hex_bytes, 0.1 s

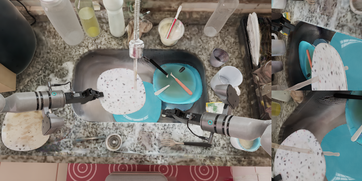R 111 690 125, -69 67 28, 62 74 -24, 23. L -131 694 195, 78 58 25, -55 82 -17, 3. Camera 909, 0 96 29, 100 0 0

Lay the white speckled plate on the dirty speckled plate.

75473E7B496480B7F7A049237DA75C8E97BD7D0FFF
